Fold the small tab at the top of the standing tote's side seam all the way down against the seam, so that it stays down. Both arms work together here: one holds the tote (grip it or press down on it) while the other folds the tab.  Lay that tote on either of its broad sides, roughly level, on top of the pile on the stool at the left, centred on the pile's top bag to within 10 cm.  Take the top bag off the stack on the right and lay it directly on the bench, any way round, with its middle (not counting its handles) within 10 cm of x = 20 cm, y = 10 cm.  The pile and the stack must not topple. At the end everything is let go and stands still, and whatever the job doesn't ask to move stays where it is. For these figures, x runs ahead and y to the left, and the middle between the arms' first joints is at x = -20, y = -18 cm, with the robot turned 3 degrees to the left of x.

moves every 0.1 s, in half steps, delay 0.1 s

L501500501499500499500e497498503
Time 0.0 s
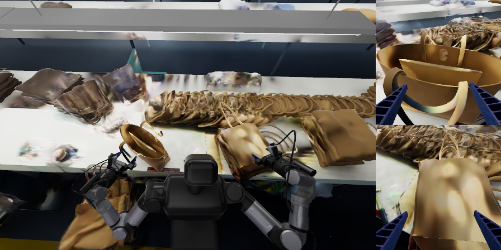C558 R612731346471557577593499536104e612710236 L403734345535528589593498464104e405757246

L506498508493500496500e485492511
L512496519487502494500e472482523
L518492527483502492500e461476535
L521490530478500491500e454468542
L522486533475498491500e450460549
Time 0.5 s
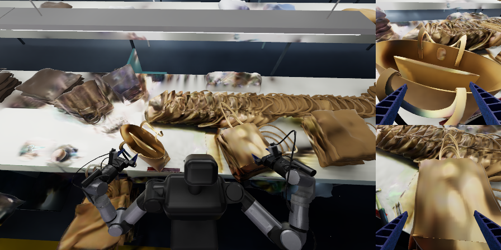C558 R612731346471557577593499536104e612710236 L406734348537537586593488465104e399752250

L522484533474496493500e452454554
L522482533476492494500e458452553
L519480530479490497500e465452552
L514480526483490498500e471452547
L511480523486488498500e478458539
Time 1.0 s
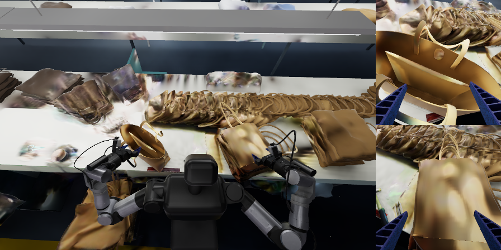C558 R612731346471557577593499536104e612710236 L411730356533553578594475476104e389741262

L508484518490490499500e483466531
L505490510494494500500e491480519
L502496504e498492509
L501496501
hold
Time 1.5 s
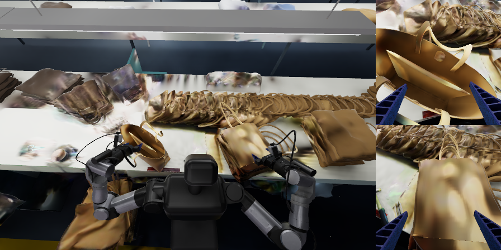C558 R612731346471557577593499536104e612710236 L412728359529558576595473484104e386734268

hold
hold
hold
L501500501499500499500e499496504
L505502507491498498500e495482509
L509508514484494494500e491464519
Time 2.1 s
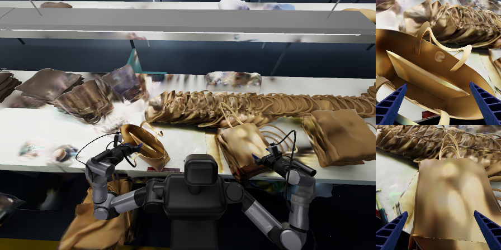C558 R612731346471557577593499536104e612710236 L412727359529559575595473485104e385733269

L515514519474490490500e490448526
L517520523465486491500e491432535
L516528525460480491500e494420543
L513534525456474493500e501414547
L511538523453468495500e509408553
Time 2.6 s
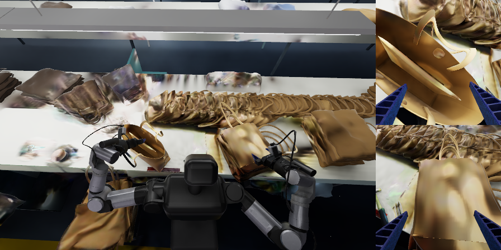C558 R612731346471557577593499536104e612710236 L416730365525575562593464506104e384717278

L507542522453462501500e517408559
L501544520455458505500e526412561
L495542517459454509500e535416563
L491540516465452512500e540426563
L488534513471452514500e546434560
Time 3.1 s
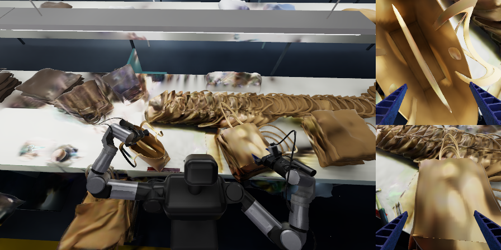C558 R612731346471557577593499536104e612710236 L418739371504593535582477552104e390694293

L484526512477456517500e548440554
L485514514482462517500e548450548
L488512511487468515500e541464542
L486516504491474513500e530478530
L490514499493484507500e517488518
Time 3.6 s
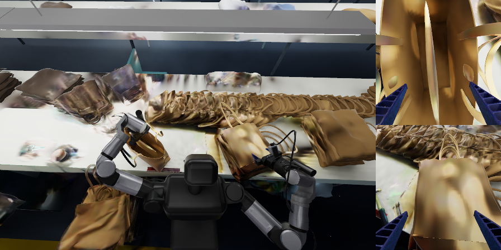C558 R612731346471557577593499536104e612710236 L415743375482597518560497580104e400682305

L494508497496494504500e506496508
L497506497
L497508497
L497508497
L500508497
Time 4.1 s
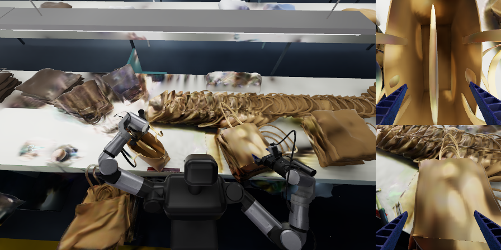C558 R612731346471557577593499536104e612710236 L414744375478596515556499583104e402680307

L500504497
hold
hold
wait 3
R500500500500500500460 L500512500500500500463
R500500500500500500460 L499524499500500500463
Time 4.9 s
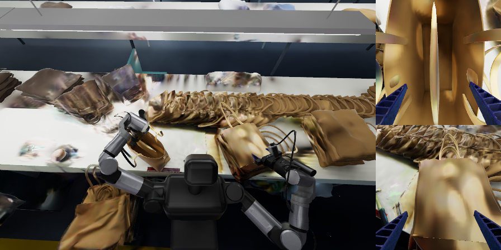C558 R612731346471557577593499536097e612710236 L414745375478596515556500583097e402680307

R500500500500500500460 L499530499499500499477
R500500500500500500460 L497532497499500499495
R500500500500500500460 L497530497
R500500500500500500460 L497528497
R500500500500500500474 L499526499
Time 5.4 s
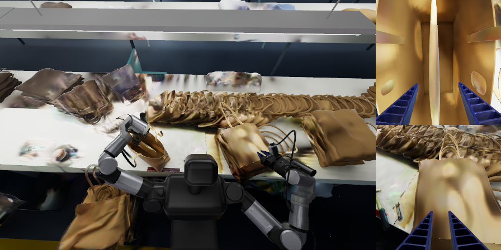C558 R612731346471557577593499536017e612710236 L414752374479597515557500582068e401682307

R500500500500500500492 L499518499
L499514499500500500463
L499516499500500500463
L499520499500500500476
L499518499500500500494
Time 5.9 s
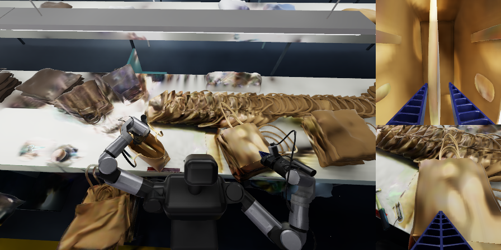C558 R612731346471557577593499536000e612710236 L414756374479597515557500582034e400683307

L499516499
L499514499
L499512499
L499510499
L499510499
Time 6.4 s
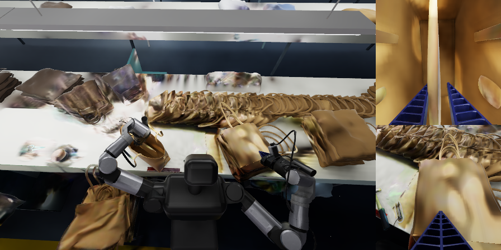C558 R612731346471557577593499536000e612710236 L414759374479597515557500582031e399684307

L499510499
L499510499
L497510500
L497510500
L499510499
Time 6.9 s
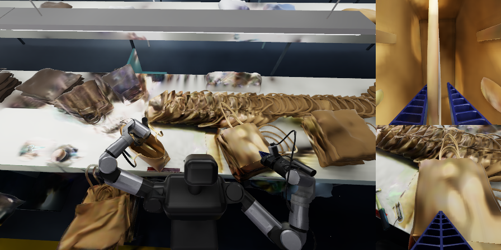C558 R612731346471557577593499536000e612710236 L414762374479597515557500582031e399684307

L499510499
L499510499
L499510499
L499510499
L499506499
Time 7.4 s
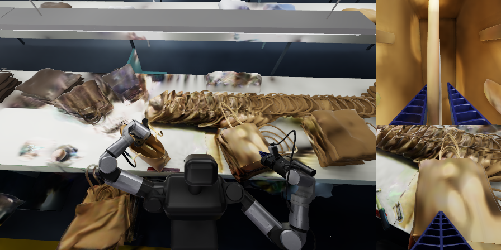C558 R612731346471557577593499536000e612710236 L414764374479597515557500582031e399685308

L500504500500500500469
L499502501500500500469
L499500501500500500483
L497502497500500500490
L497502497500500500490
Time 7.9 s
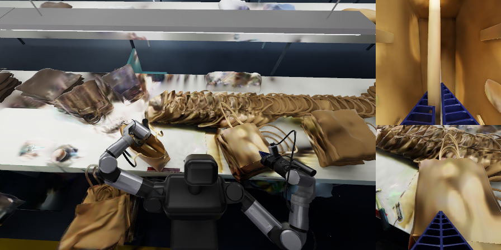C558 R612731346471557577593499536000e612710236 L414764374479597515557500582011e399685308

L499500499500500500490
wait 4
R499500504e503498503
R494502513e509496511
R486502528499498499500e520490523
R475504542496494499500e529484537
R466506556494492497500e535480550
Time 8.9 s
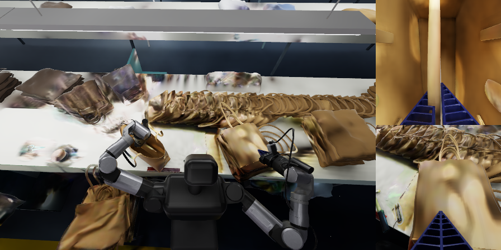C558 R610731350471558576593500536000e614708239 L414764374479597515557500582011e399685307

R457506566496492496500e537478560
R442506574497490497500e536476570
R425506581499486499500e537474582
R408508581499484499500e535474593
R391510580499482499500e528474603
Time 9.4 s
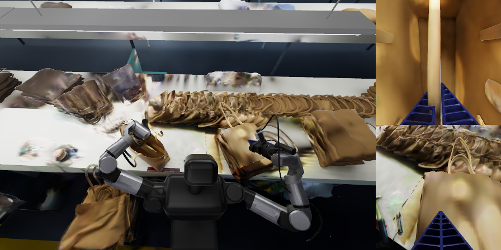C558 R596732369466561571590499544000e623702258 L414764374479597515557500582011e399685307

R371512575500480500500e520474612
R353514565500478503500e511474617
R336516551499474504500e498476622
R323518535500470506500e487478625
R312518514500468508500e476482623
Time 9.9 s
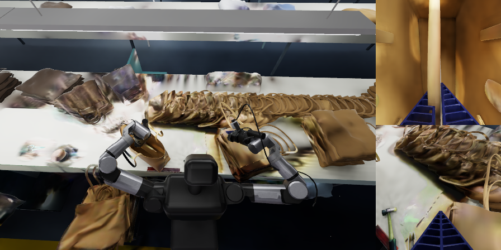C558 R560736386451560563580502560000e626696287 L414764374479597515557500582011e399685307

R307522491496468510500e464486621
R303522468495466512500e454490617
R307524445492464515500e445494609
R317524425489464515500e437496600
R332524409488464513500e434500591
